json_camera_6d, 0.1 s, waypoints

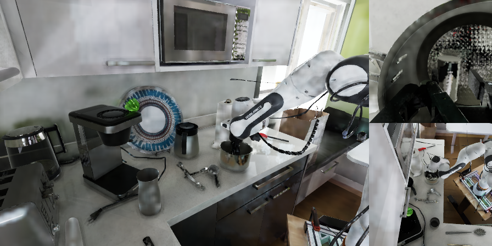R 272 181 996, 2 85 53, -8 53 -85, 46. Camera 562, 1 -93 -36
{"arm": {"position": [0.272, 0.181, 0.996], "rotation": [0.996, 0.024, -0.082, -0.083, 0.527, -0.846], "gripper": 0.046}}

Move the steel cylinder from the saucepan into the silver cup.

{"arm": {"position": [0.270, 0.191, 1.003], "rotation": [0.996, 0.031, -0.079, -0.083, 0.548, -0.832], "gripper": 0.046}}
